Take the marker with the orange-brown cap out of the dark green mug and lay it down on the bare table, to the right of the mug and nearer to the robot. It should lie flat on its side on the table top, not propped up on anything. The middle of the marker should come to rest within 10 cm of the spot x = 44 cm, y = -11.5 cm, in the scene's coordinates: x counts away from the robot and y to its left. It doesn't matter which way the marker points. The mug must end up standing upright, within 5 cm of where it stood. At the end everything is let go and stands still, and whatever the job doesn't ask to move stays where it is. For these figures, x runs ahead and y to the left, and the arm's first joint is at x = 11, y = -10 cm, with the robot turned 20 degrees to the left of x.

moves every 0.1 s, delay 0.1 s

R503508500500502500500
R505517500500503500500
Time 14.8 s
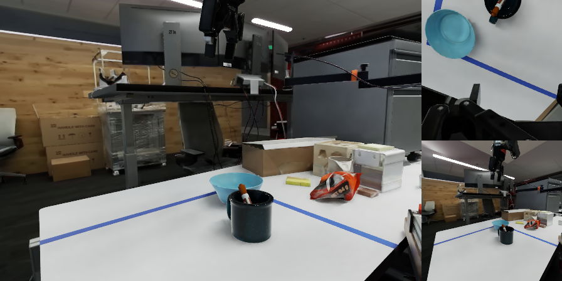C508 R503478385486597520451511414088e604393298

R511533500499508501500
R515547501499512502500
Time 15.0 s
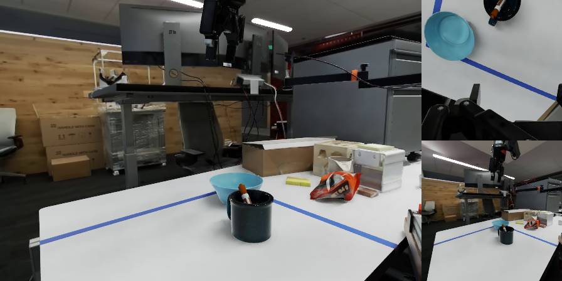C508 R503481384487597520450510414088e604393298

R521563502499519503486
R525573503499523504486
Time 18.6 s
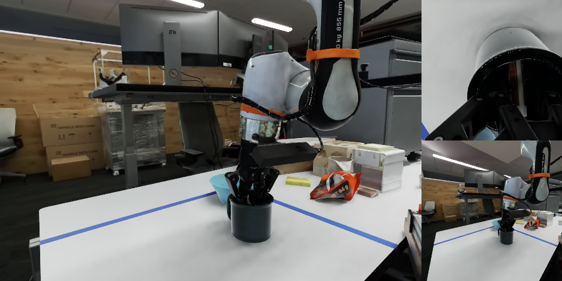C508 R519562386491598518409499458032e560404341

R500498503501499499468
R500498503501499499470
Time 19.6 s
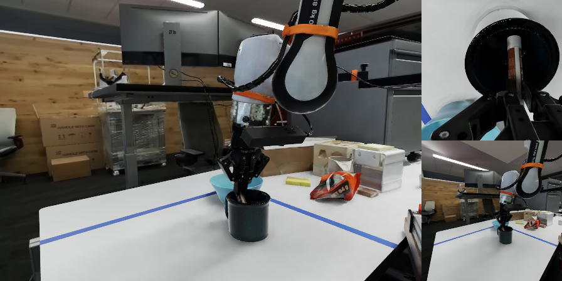C508 R514549391490598518409498459008e570398333

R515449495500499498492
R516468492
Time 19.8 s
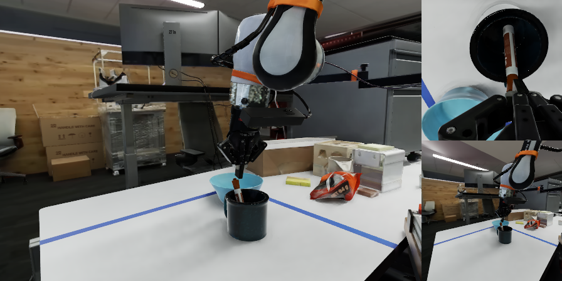C508 R514540392490598519409498458000e574395325

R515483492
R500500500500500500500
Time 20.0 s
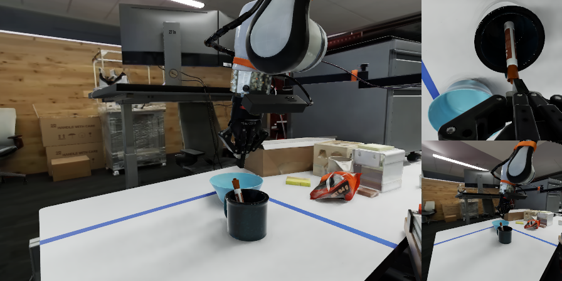C508 R515536392490598519409499458000e576393321

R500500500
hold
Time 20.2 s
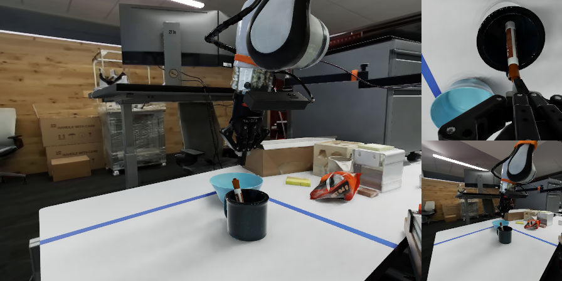C508 R515536392490598519409499458000e576393320

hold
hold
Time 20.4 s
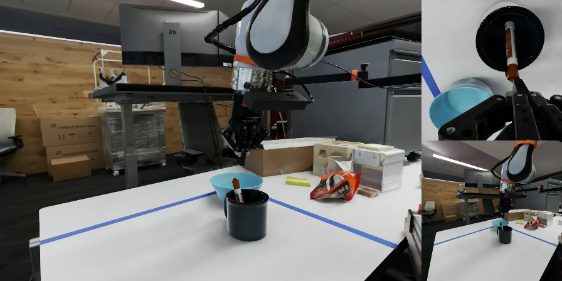C508 R515536392490598519409499458000e576393320

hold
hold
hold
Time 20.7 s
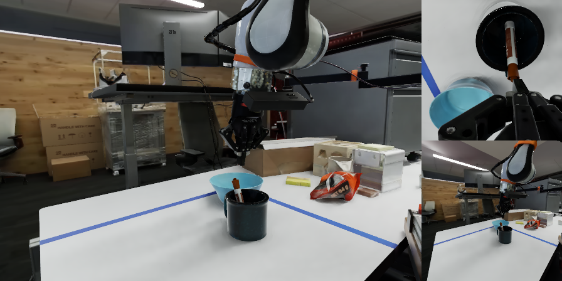C508 R515536392490598519409499458000e576393320

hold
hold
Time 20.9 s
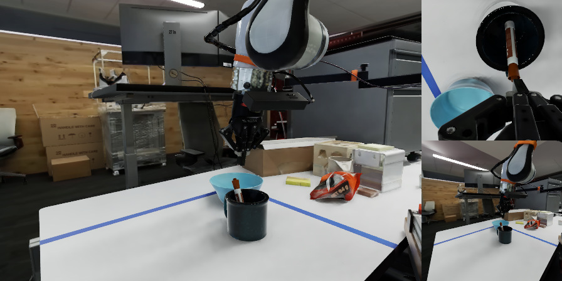C508 R515536392490598519409499459000e576393320

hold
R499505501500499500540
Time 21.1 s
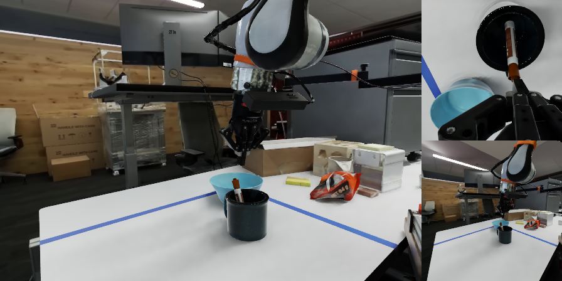C508 R515536392490598519409499458000e576393320

R498509503499499500540
R496516505498499500538
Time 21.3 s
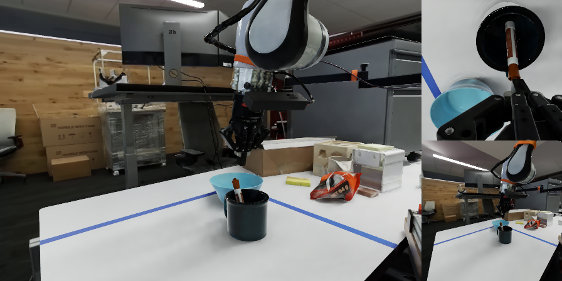C508 R515537392490598519409499458011e576393321

R493523509497499500529
R491527510497499500520
